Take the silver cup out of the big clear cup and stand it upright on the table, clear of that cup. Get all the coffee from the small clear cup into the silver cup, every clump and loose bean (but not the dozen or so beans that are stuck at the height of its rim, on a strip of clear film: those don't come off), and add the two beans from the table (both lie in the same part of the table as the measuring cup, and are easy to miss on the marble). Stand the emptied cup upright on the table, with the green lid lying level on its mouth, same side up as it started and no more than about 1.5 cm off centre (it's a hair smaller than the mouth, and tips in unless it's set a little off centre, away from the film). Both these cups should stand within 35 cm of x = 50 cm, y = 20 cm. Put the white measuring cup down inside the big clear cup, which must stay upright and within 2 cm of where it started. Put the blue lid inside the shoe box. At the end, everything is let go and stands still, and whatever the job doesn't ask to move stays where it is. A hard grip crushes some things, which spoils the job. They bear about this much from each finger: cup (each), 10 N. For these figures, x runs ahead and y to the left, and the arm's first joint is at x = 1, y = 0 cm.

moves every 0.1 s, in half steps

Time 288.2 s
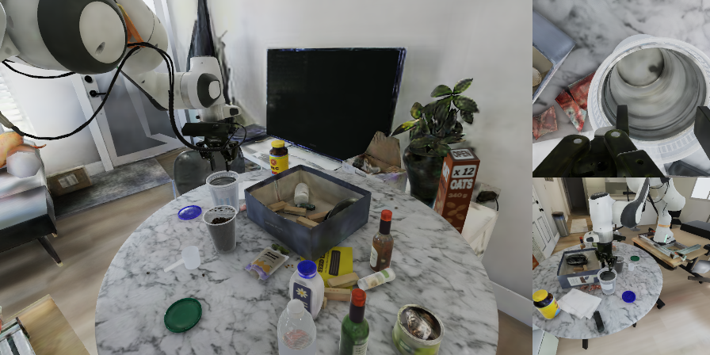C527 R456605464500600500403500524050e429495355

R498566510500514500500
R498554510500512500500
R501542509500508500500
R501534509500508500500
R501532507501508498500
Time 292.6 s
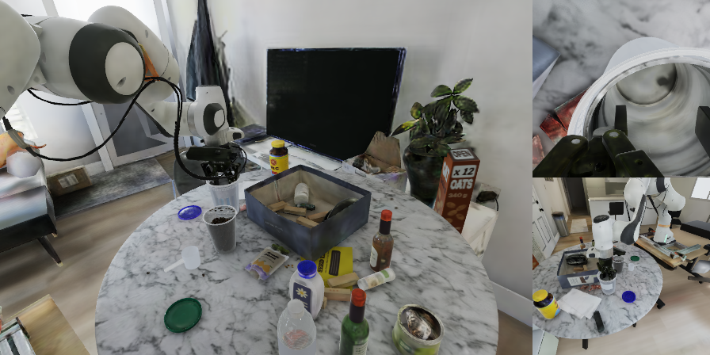C527 R456622466501600501404500529053e430505360

R494530484
R497530481
R497530481
R497530481
R497530481
R497530481
R497530481
R497530481
R497530481
R497530481
R497530481
R497530481
R497530481
R497530481
R497530481
R497530481
R497530481
R497530481
R497530481
R497530481
R497530481
R497512488
R498494495
R499474493
R499454493
R499432491
R499412491
R500416489
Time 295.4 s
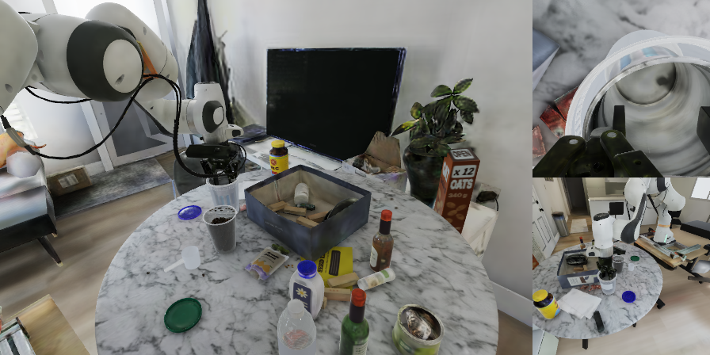C527 R456619467501600502404501529054e430504360

R498428484
R497446481495500502500
R496460479494500504500
R493464480494500504500
R495464481
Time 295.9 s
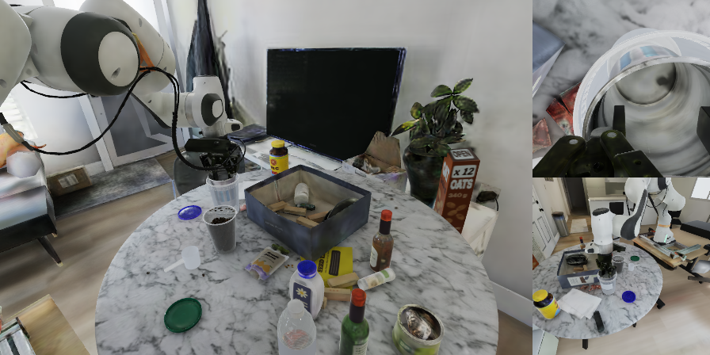C527 R456615467502600501404501529054e429502359

R496466485
R497472488
R496486489
R495498491
R496506494
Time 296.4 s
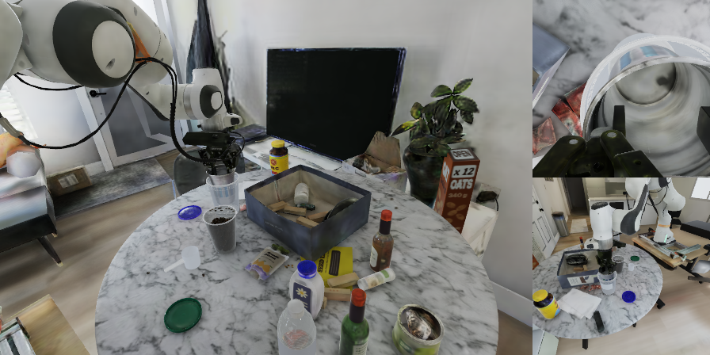C527 R456610465501600499404501529054e429499357

R497508497
R499504502
R500502504
R502500505
R502500505
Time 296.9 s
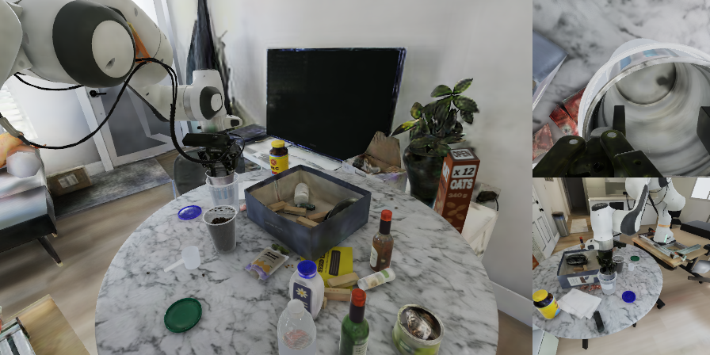C527 R456611465500600499404500529054e429499357

R502500505
R502500505
R502500505
R502500505
R500500504
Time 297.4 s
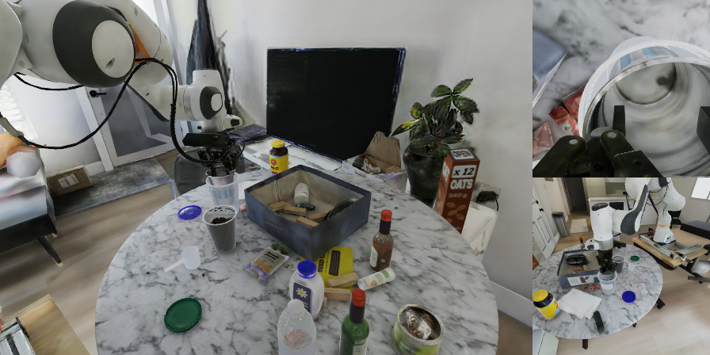C527 R456611465500600499404500529054e429499357

hold
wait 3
R500468500
R500436500
R500406500
R498386495
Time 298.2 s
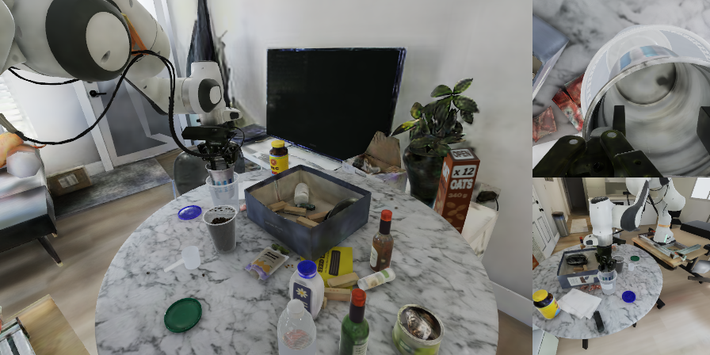C527 R456604467501600502404500529054e428496356

R498380488
R497382486
R500374480495506502500
R502364475495510502500
R509390449495512502500
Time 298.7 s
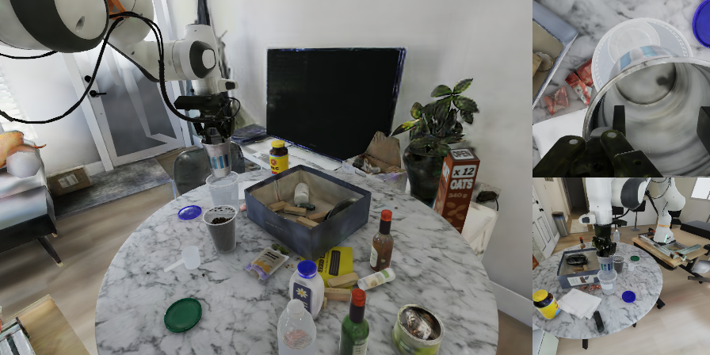C527 R456581466500600502405500530054e426486350

R513420425494514499500
R514452406494514499500
R511482387493516501500
R510494380493516501500
R513498379496516498500
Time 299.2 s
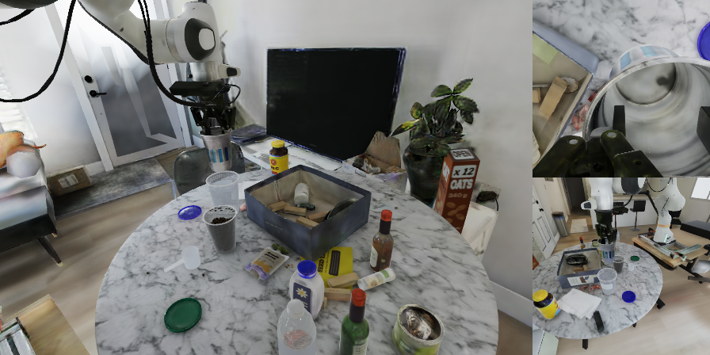C527 R460572452499600500407499536054e425476340

R507500407499512497500
R507498407499512497500
R506498405501512498500
R512496396501512498500
R510496415501510498500
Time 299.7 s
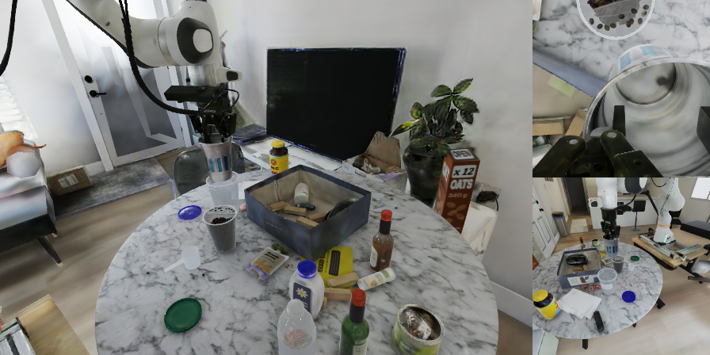C527 R462573436499600500409500542054e422467330

R512494412501510498500
R513494410501508498500
R515496400501508498500
R513494419501506498500
R514494417501508498500
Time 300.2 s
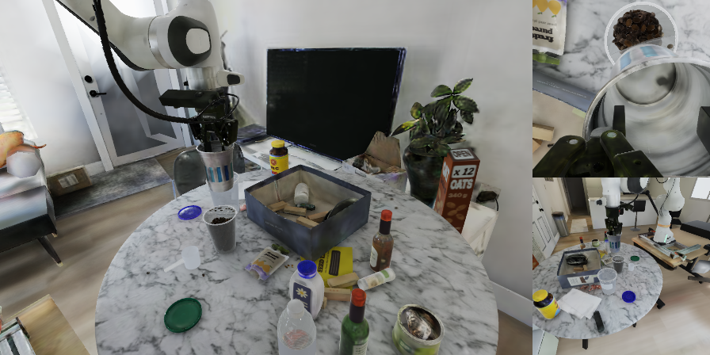C527 R465573422500600499411500546054e418462321

R514494412501508498500
R515498404501508498500
R512496422501506498500
R512506420503508499500
R512514420503508499500
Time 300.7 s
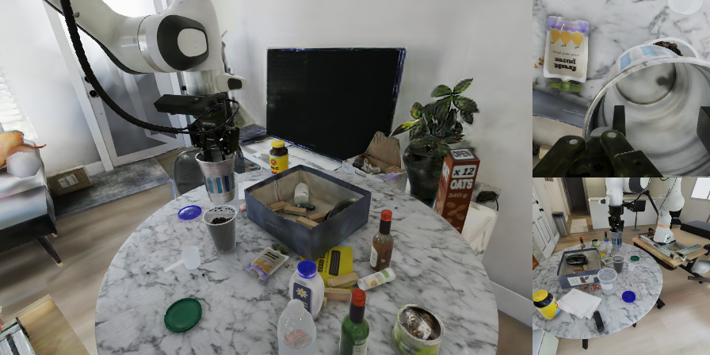C527 R467574407500600499414500550054e414458313

R515524410503510499500
R513518429501506498500
R511530433501506498500
R511540439501508498500
R511554435503510499500
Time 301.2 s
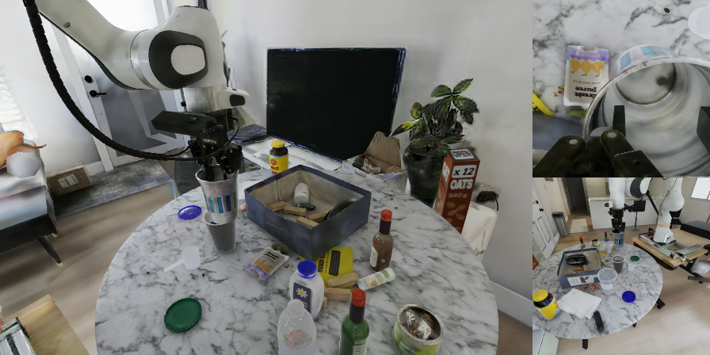C527 R469580395500600499416500555054e412456308

R511544450503508499500
R510550452503506499500
R510556456501506498500
R511568455501508498500
R510556467501506498500
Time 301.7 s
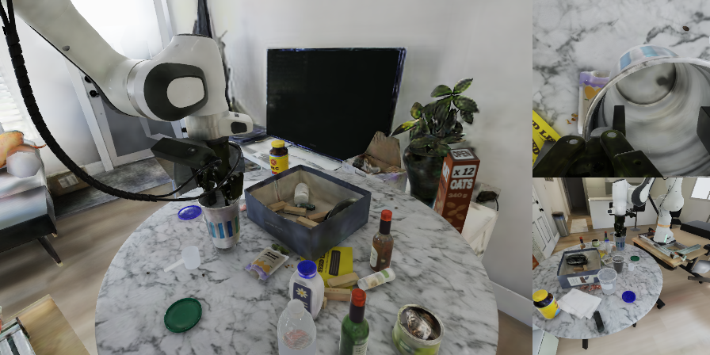C527 R470591385500600500419500559054e413456308

R513564469501506498500
R516572468500508500500
R518584462500508500500
R517570470500508500500
R516574472498508499500
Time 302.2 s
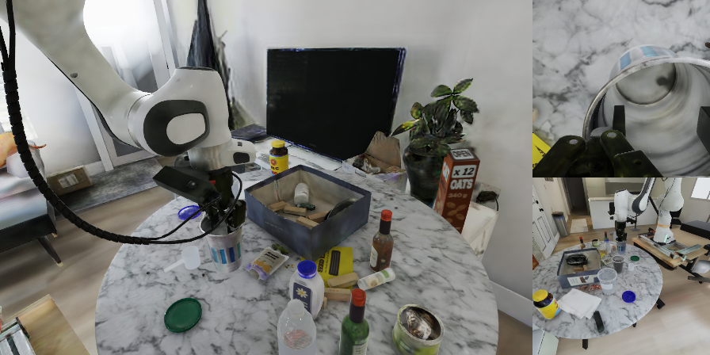C527 R471603378500600500422500562054e417458311

R517572475498506499500
R517572475498506499500
R517568475498506499500
R515562485
R514552493
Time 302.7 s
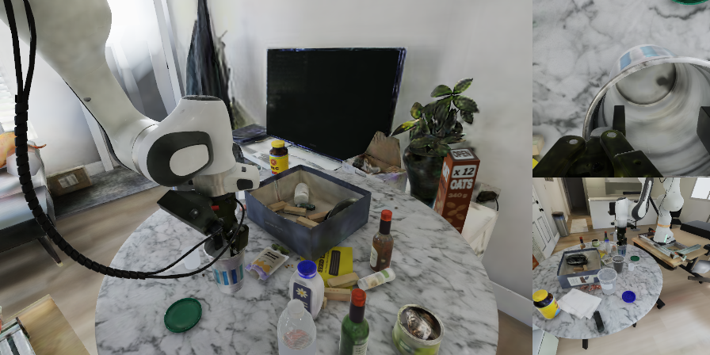C527 R472614373500600500424500565054e423461315

R513544499
R512538503
R514534504
R514530504
R514528504
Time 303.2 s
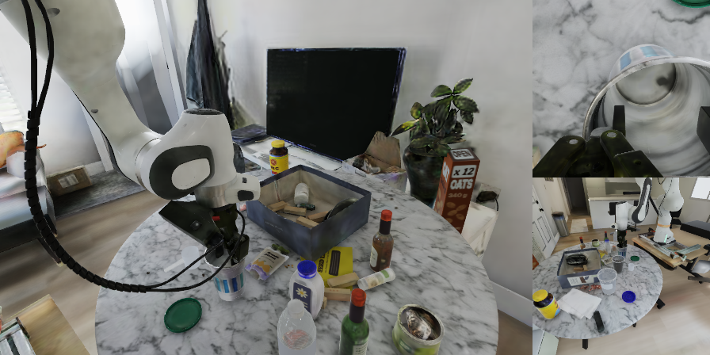C527 R472619372499600500424499565054e426463318

R515528504
R515528504
R515522506
R515518506
R517514507
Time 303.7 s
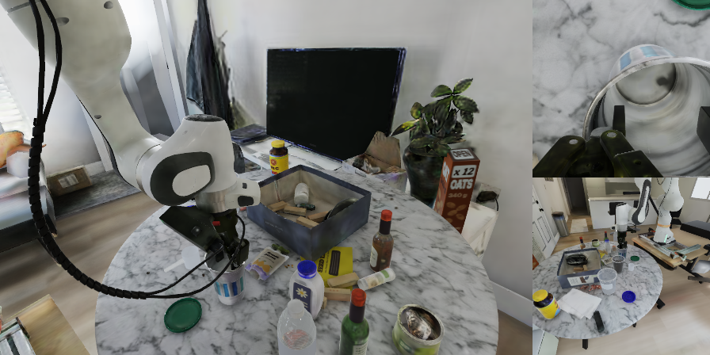C527 R472621372499600500425499566054e427464320

R517510507
R517510507
R517510507
R514510508
R510508507
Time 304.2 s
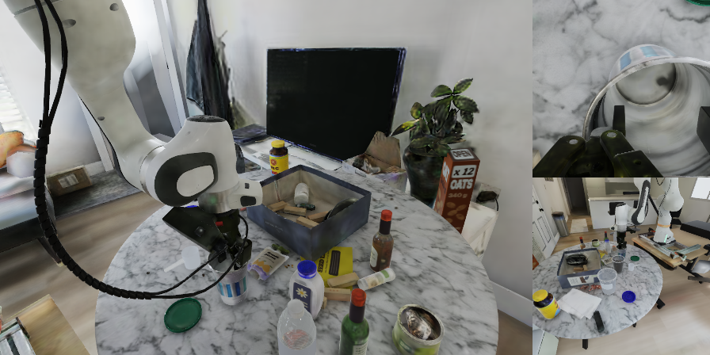C527 R473622372500600500424500565054e428465321

R506506507
R500502504
hold
hold
hold
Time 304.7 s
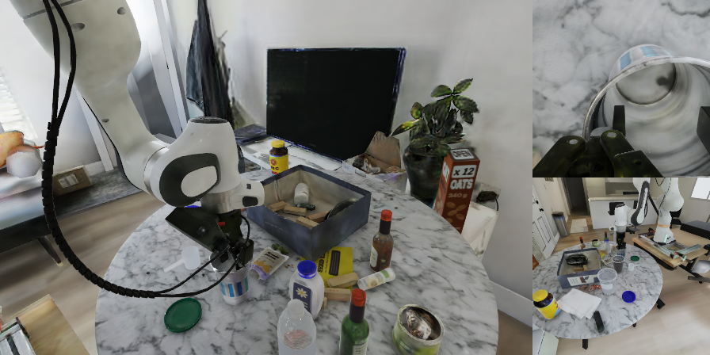C527 R474623373500600499424500565054e429466322

hold
hold
hold
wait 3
R499498497500500500481
R499498497500500500481
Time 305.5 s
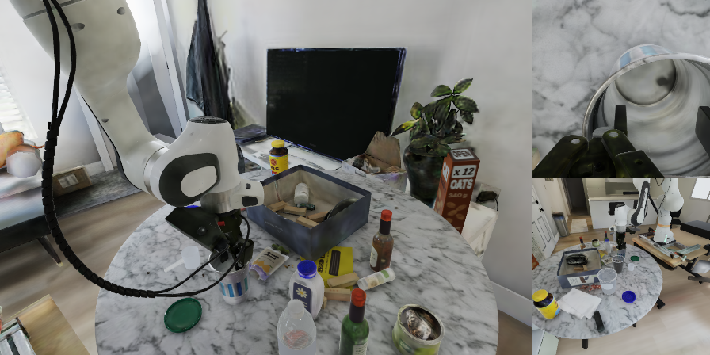C527 R474623373500600499424501565047e429466322

R499498497500500500483
R499498497500500500493
hold
R500500500
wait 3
R500472500
R500444500
R500418500
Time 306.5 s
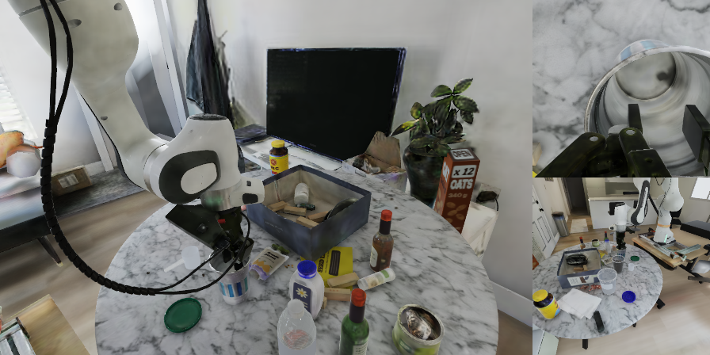C527 R475620374501600500424501565035e428465320

R495398496
R462422501502502501500
R431452508506504501500
R400482514510506502500
R412498512508506501500
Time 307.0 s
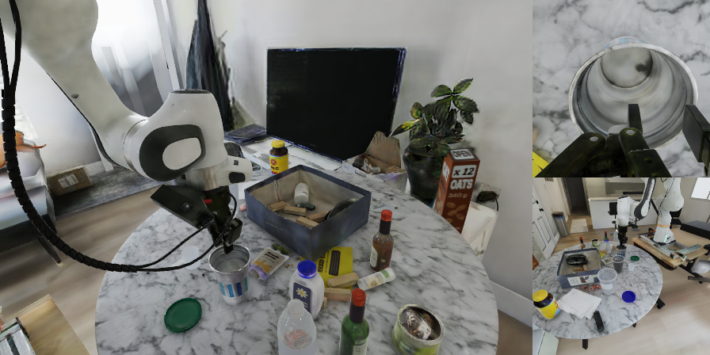C527 R468610376502600502425500566035e419459314

R415502516511508500500
R418504519512510498500
R409504524514510497500
R427500519512508498500
R425502518513508499500
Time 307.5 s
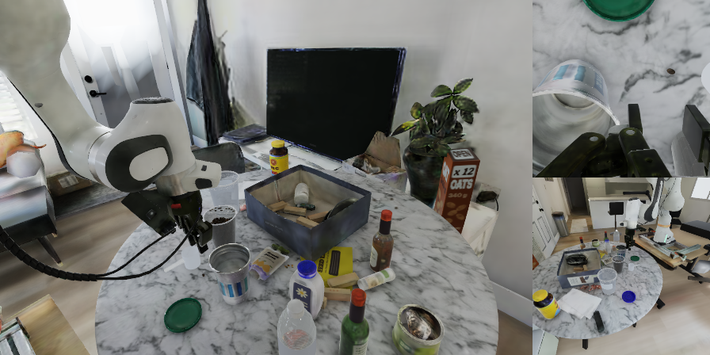C527 R453612380504600508427497568035e415458314

R424506520513510499500
R414510524514510497500
R431508518512508498500
R434524517512508498500
R438540517512508497500
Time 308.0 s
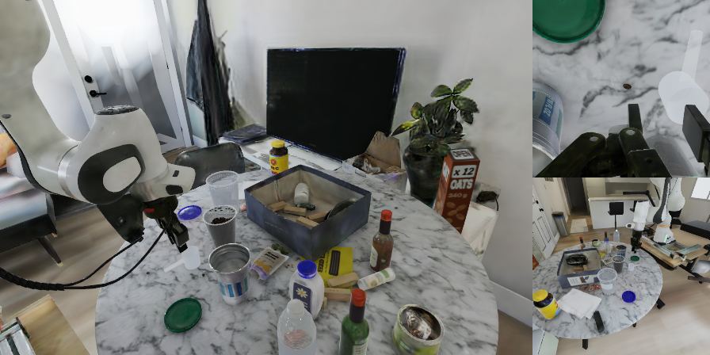C527 R440614384506599516430493571035e412459316

R438554517512508497500
R449554513509506499500
R458558512507506499500
R473554512505506498500
R484552511505506498500
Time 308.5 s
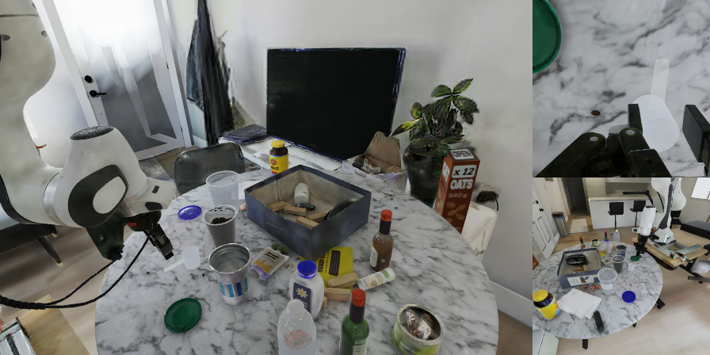C527 R430621386507597521432489573035e411463326

R487548510505506498500
R492542509503506497500
R496538509503506497500
R498532510503506497500
R502530512
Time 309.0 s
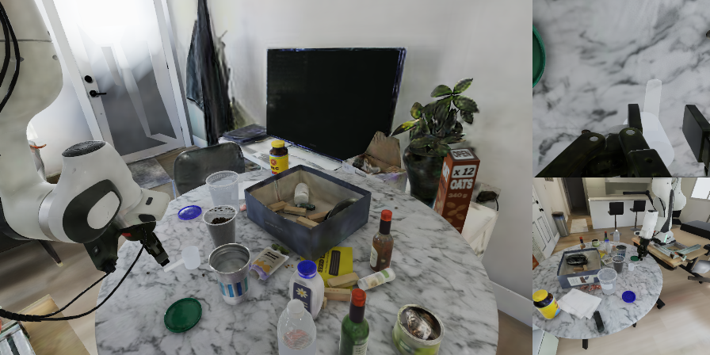C527 R426626386508597524433487573035e410467333

R502530512
R501530513
R503526514
R503520512
R506516511
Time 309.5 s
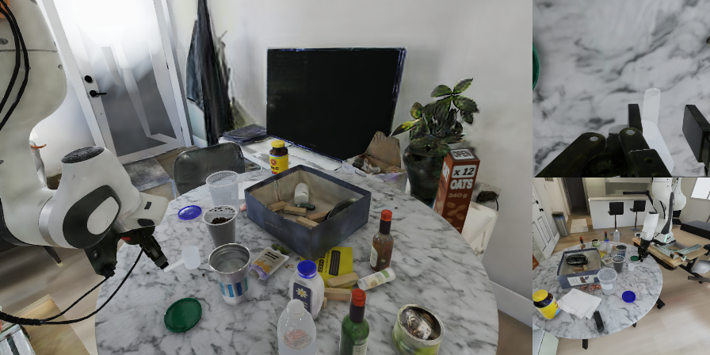C527 R425629386508597524433487574035e410469337

R509514510
R509512510
R509512510
R505512509
R501510507
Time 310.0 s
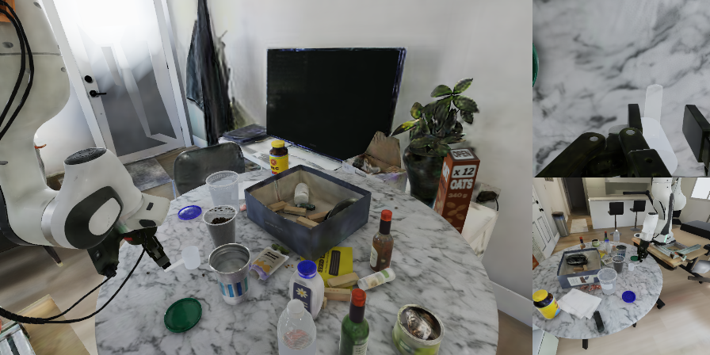C527 R426630387509597524435487575035e410470338

R498506504
hold
hold
hold
R501496498
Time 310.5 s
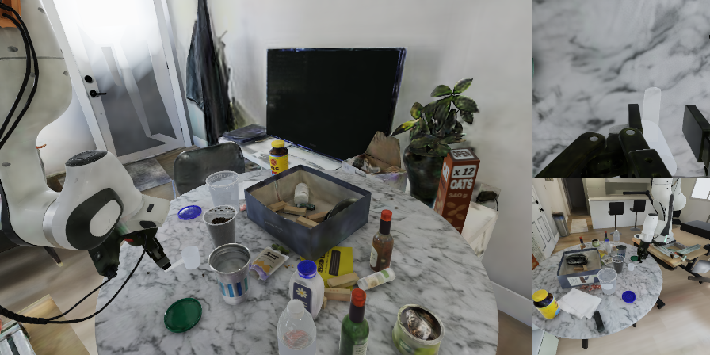C527 R426631388509597524435488575035e409471340

R501496498
R501496498
R501496498
R501496498
R501496498
R501496498
R504512502502498501500
R506524507502496501500
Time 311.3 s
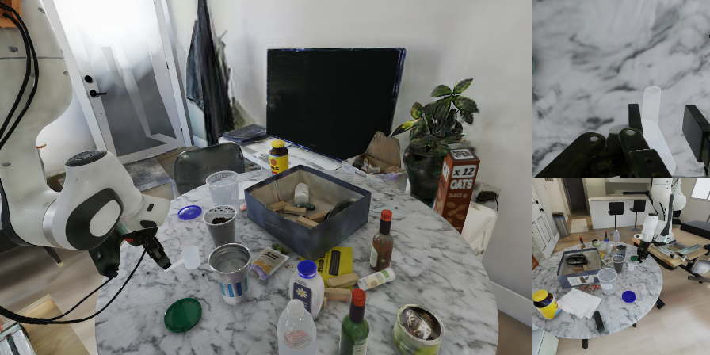C527 R426631388509596525434487574035e410471340

R506530507
R506538507
R504540511
R502540512
R500534511
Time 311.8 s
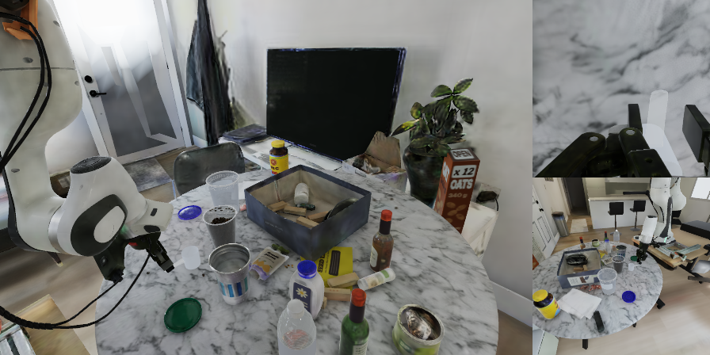C527 R427634388510596525434487574035e411474343

R501532509
R501532509
R502532510
R501532509
R501528509
